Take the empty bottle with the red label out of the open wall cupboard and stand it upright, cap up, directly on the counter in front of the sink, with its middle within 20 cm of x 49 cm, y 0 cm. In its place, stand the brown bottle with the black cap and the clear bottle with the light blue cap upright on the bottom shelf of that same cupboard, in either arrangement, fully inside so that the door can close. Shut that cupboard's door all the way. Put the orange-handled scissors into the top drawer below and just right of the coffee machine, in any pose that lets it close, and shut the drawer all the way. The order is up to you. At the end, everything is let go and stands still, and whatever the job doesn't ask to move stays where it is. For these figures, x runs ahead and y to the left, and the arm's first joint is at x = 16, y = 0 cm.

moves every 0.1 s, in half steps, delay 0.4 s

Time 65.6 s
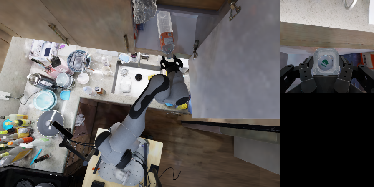C580 R551711346491542590400500490056e471697208

R499500496
R499500496
R499500496
R499500496
R499500496
R499500496500500500460
R499500496500500500460
R499500496500500500460
R499500496500500500460
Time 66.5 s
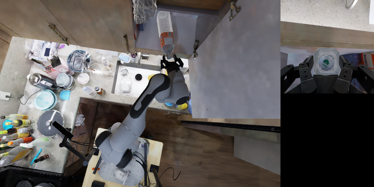C580 R551711346491542590400501490055e471697209

R499500496500500500472
R499500496500500500472
R499500496500500500472
R499500496
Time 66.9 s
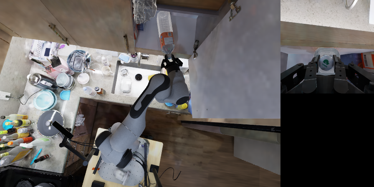C580 R551711346491542590400501490028e471697209

R499500496
R496500497
R496500497
R496500497
R496500497
R496500497
R496500497
R496502497
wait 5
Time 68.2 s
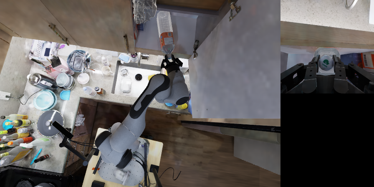C580 R551711346491542590400501490028e471697208

R507490475
R512478447500498502490
R517468420
R517470422
R516472416
R514476415
R517476412494498497490
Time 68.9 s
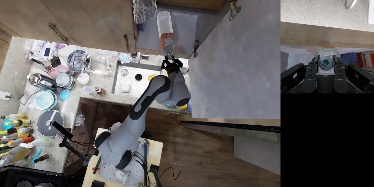C580 R552709342490541591401499490028e470698206

R515482423494498497490
R517482420494500497490
R520480418494500497490
R521478412493500497490
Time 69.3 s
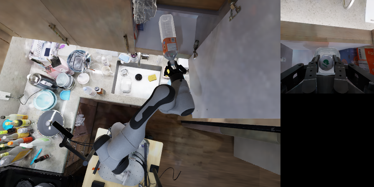C580 R554703330490540591401499489028e467699201

R519482424492500498490
R521478423492500498490
R523474421493500497490
R526468415493500497490
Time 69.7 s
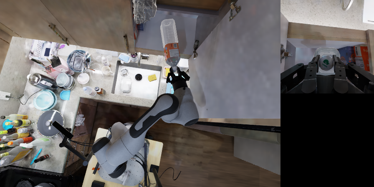C580 R556699318489539591401499488028e465700197

R526472428493500497490
R525472423492500498490
R523476421490500498490
R525476413488502498490
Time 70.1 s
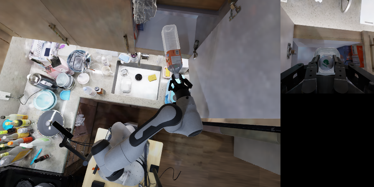C580 R558695305488539591401500487028e463701194

R525480425488502498490
R515496421482504497490
R506512418476504497490
R499524410472504499490
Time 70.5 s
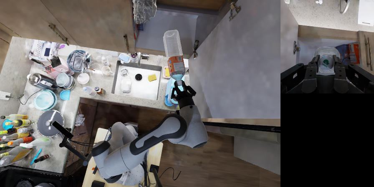C580 R560691295487539591401500486028e462701192

R500520427476506499490
R489536439471508501490
R481556452467510500490
R470576456461510501490
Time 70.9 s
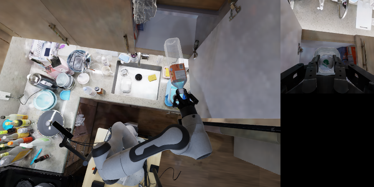C580 R560691283488545589401501486028e461702190

R472570466467512502490
R466576473465512501490
R462582476465514501490
R457590478461514501490
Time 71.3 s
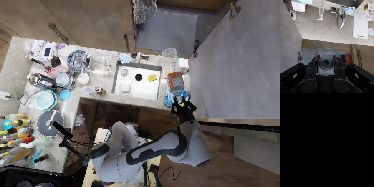C580 R557698275489556582401501486028e457704188

R465578481467514500490
R465578481465514499490
R467582481464516497490
R467590481462518497490
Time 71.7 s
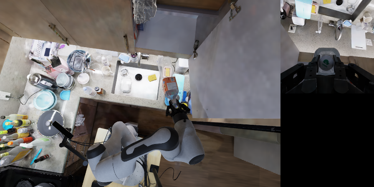C580 R552708273490566575401500487028e452706188

R475576483466518498490
R478578486466518496490
R482580488464518495490
R481588490460518494490
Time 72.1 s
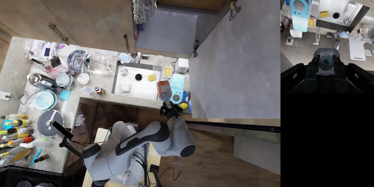C580 R545720272491576564401499488028e446708187

R487570491468518496490
R491572494467518494490
R493574497465518493490
R492584498460520494490
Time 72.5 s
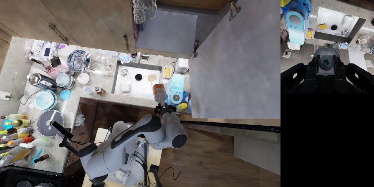C580 R539733272493586550401497490028e441710188

R493590505456520494490
R496592509454520493490
R500586512456518494490
R505584515456518494490
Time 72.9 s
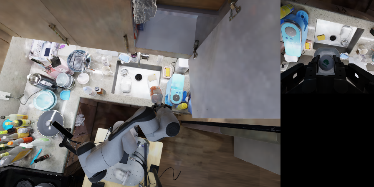C580 R535745273494593537400496493028e438711190

R512584521454518495490
R518580524456516496490
R521584528456516498490
R522586533456514498490
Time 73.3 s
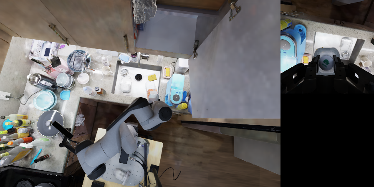C580 R530759275496598518400496498028e438710194

R522582533456514498490
R520582534456514498490
R519582538456514498490
R519576540458512496490
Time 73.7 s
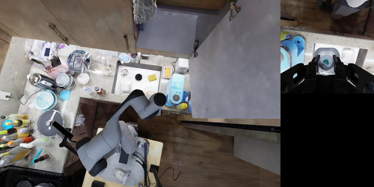C580 R528772279496600499400496503028e441707200

R520576545458512496490
R519578548460512498490
R521578551462510499490
R524580547470508498490
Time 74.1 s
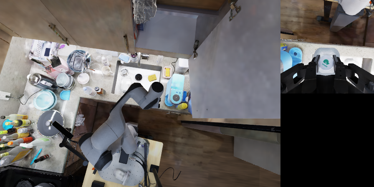C580 R525785281495598479400497508028e449703208

R525576541478508498490
R528566536486506497490
R527546530491506496490
R527536528495504495490
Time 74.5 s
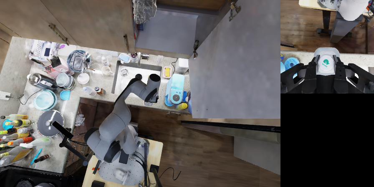C580 R524798284494592462401498511028e459699217

R526528525497504493490
R524526523497504493490
R523526521497504493490
R523526519497502493490
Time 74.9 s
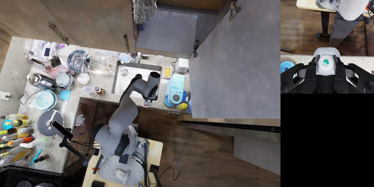C580 R524806286492591459401497512028e468698222

R523528517497502493490
R523528517497502493490
R522528514497504493490
R521524516498504491490
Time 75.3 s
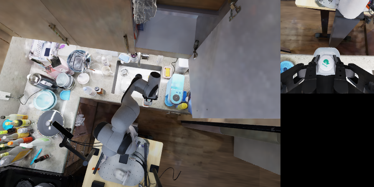C580 R525808287492591459401497513028e470698223

R521518516498504491490
R521512516498502491490
R521508516497502493490
R521506516497502493490
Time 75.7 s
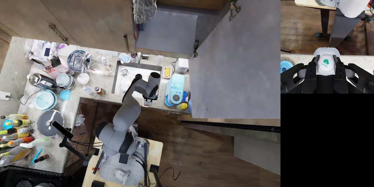C580 R525811287492591459401497513028e472698224

R517506516
R511504516
R508500514
R504498509
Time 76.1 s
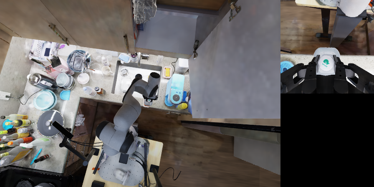C580 R526812287494590458401500513028e473698225

R502498502
hold
R497496495
R497496495
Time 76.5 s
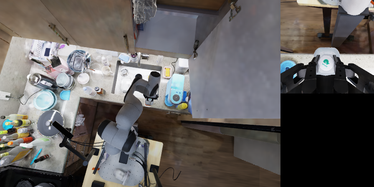C580 R527813289494590458401500514028e475698226

R497496495
R497496495
R497496495
R497496495
R497496495
R498496498
R498496498
R498496498
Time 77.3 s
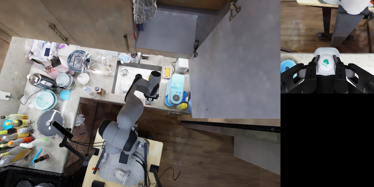C580 R528813289494590457401500514028e476698227

R498498498500500498540
R498498498500500498540
R498498498500500498540
R498498498500500498540
R498498498500500498530
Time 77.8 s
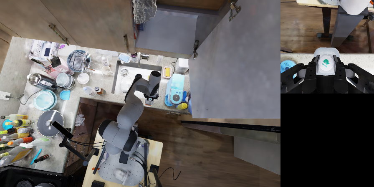C580 R527813289494590457401500514032e476698227

R498500498500500500518
R498502498500500500506
R498504498
R498504498
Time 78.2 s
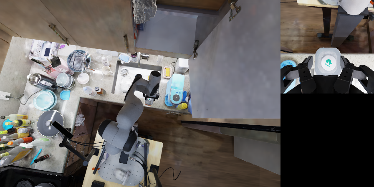C580 R528812289494590457401500514071e476698226

R498504498
hold
hold
hold
hold
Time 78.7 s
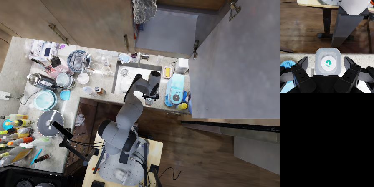C580 R527812289494590457401500514077e475698226

R494452511
R488404520504500501500
R467392536513490507500
R447398553526482515500
R453432542524480515500
R449470535527476519500
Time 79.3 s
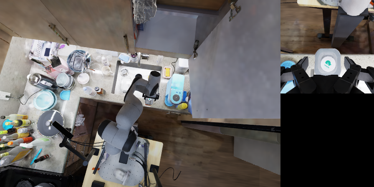C580 R527808289495590457401501514077e472698224

R445500534530472524500
R440522539536466527500
R437530543539464528500
R435530542542462526500
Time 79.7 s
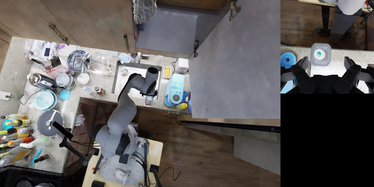C580 R520797296495594466400497506077e466698220

R435526542544462527500
R435524542544462525500
R437522543544462525500
R435522542544464525500
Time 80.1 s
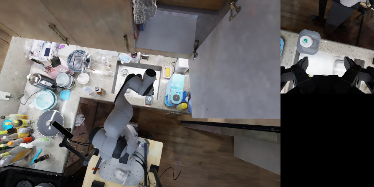C580 R509801303485597483402483486077e462698216

R431522542542464524500
R425524539542464524500
R420526536542464524500
R415526530542466526500
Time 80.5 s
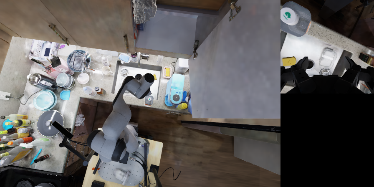C580 R500804309476597498408477467077e462699213

R412526526542466526500
R435520518531474520500
R434522516529476518500
R430522517531476520500
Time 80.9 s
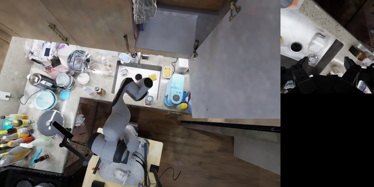C580 R488808314463592512419474448077e463698210

R433520518529478520500
R428526515527478519500
R422528514528478522500
R424528516526478521500
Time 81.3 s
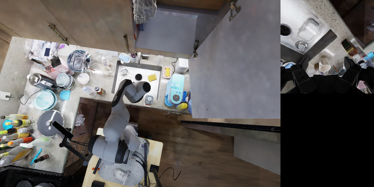C580 R476810316452586520429476434077e464698208

R420532513526478521500
R418534513526478523500
R416536512526478523500
R415538510524478523500
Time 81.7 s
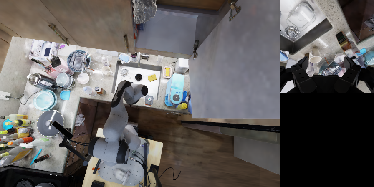C580 R464812316442577525439479424077e465698208

R411538509524478523500
R409536509524478523500
R405534508526478525500
R401534507526478525500
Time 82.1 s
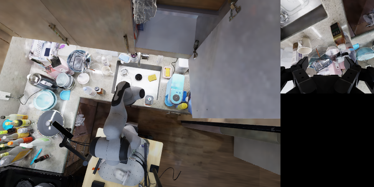C580 R451815315432568527449483415077e467698211

R405532508524478525500
R429528511519484520500
R438524515517486518500
R445518522515490517500
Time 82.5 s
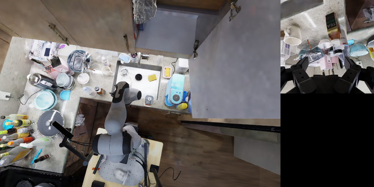C580 R438818314423557527460489409077e470697217

R446514524515490515500
R448514525513492515500
R455514524512492512500
R461514525510494512500
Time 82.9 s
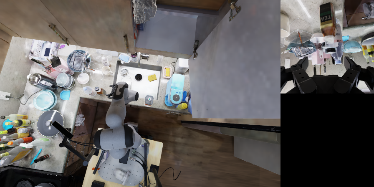C580 R428821312417550525468494406077e472698223

R465512524510494512500
R467512524510496512500
R467512524510496512500
R467512524510496512500
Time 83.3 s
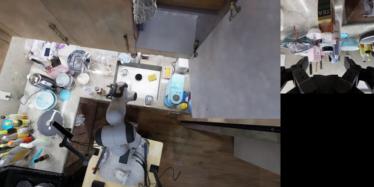C580 R423823312414546523472496404077e473698227

R473510525508498510500
R479508526506498509500
R483508525505500507500
R485506526505500507500
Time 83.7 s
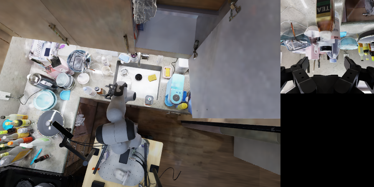C580 R420823312412543522475498403077e474699230

R485506524505500507500
R487506524505500507500
R488508520503500507500
R491510515
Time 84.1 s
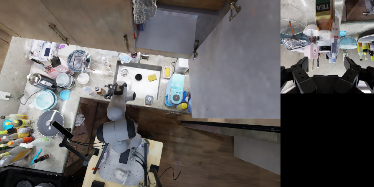C580 R419824312412542522475499403077e474699232

R497510507
R500506502
hold
R506496499
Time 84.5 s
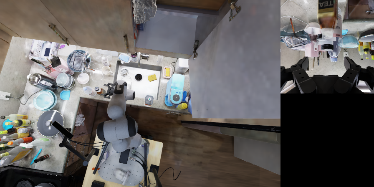C580 R417824315411539523475500403077e475700235

R507492497
R507492497
R505492497
R503494494
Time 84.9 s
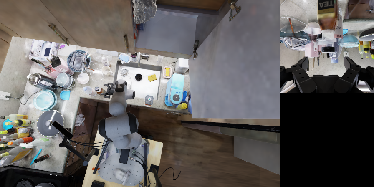C580 R417825315410538522476499403077e476701238

R501494494
R501494494
R501494494
R503496494
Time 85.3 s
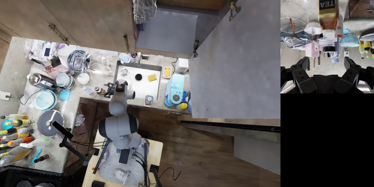C580 R417825316410538523475499403077e476701238

R503498494
R503500493
R502502492
R501502496
hold
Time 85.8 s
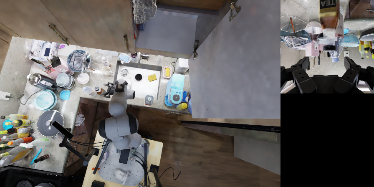C580 R417824316410538523475500403077e476700237

hold
hold
hold
R481524503
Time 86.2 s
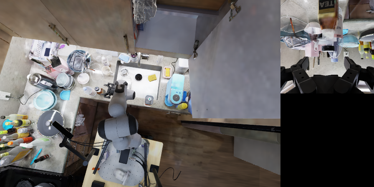C580 R418824315411538523475500403077e476700237

R464548505
R452566507
R445578510
R442580515
R447574522
R452564525
R458554527
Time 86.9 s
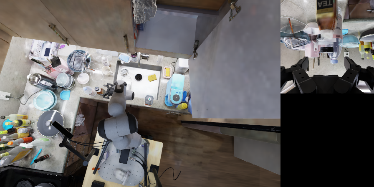C580 R413828313411539523475500403077e476702241

R463546523
R467540522
R468538520
R468536518
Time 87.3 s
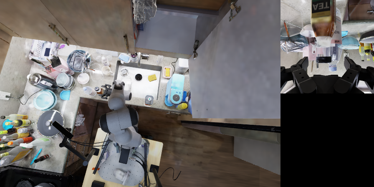C580 R408834314410538523475499403077e477704248

R468536516
R473536515
R477536514
R483534515
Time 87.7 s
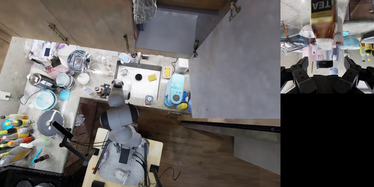C580 R405835316410538523475499403077e477706251

R485532513
R487532514
R488530512
R488530512
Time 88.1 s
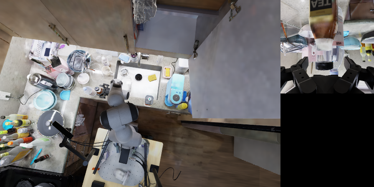C580 R403836316410538523475499403077e476707252

R488528510
R491526506
R495520503
R502510500
